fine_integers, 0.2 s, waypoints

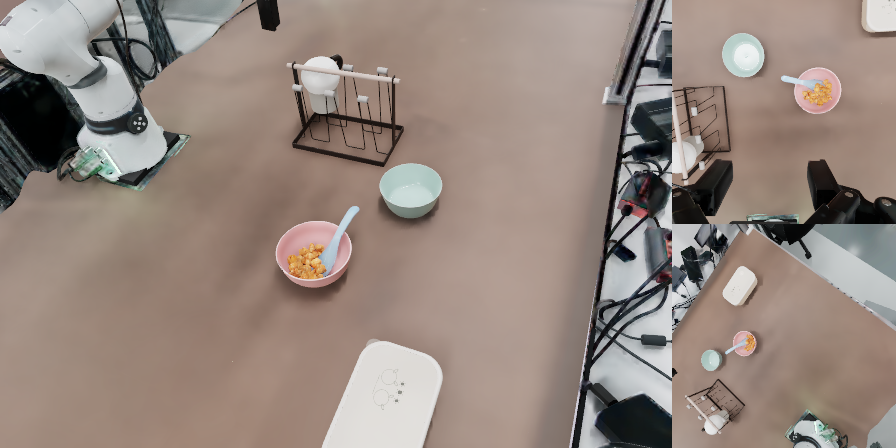R 519 -42 432, -7 1 -100, -4 -100 -1, 64. Camera 879 -595 741, -35 56 -75, 91 41 -12
51877,-4206,43207,-31272,642,1045,6420

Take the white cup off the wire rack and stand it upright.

51445,-3249,42381,-31330,-73,1139,6420
